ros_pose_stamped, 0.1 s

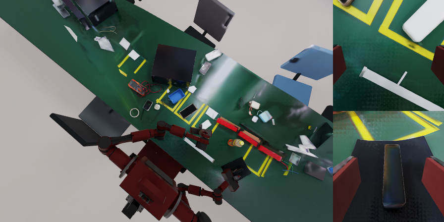R 448 -565 79, 78 -38 -50, -44 -90 0, 56. L 524 -62 188, 18 10 -98, 50 -87 0, 80. Camera 288 94 1472, 15 12 -98, 62 -79 0
right_pose: {position: {x: 0.4481, y: -0.5655, z: 0.0790}, orientation: {x: 0.843, y: -0.194, z: 0.490, w: 0.111}}
right_gripper: {position: 0.0557}
left_pose: {position: {x: 0.5243, y: -0.0622, z: 0.1876}, orientation: {x: -0.961, y: -0.256, z: -0.102, w: 0.027}}
left_gripper: {position: 0.0799}

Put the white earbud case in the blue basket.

right_pose: {position: {x: 0.4481, y: -0.5654, z: 0.0852}, orientation: {x: 0.842, y: -0.196, z: 0.490, w: 0.115}}
right_gripper: {position: 0.0550}
left_pose: {position: {x: 0.5244, y: -0.0623, z: 0.1878}, orientation: {x: -0.961, y: -0.255, z: -0.102, w: 0.027}}
left_gripper: {position: 0.0801}
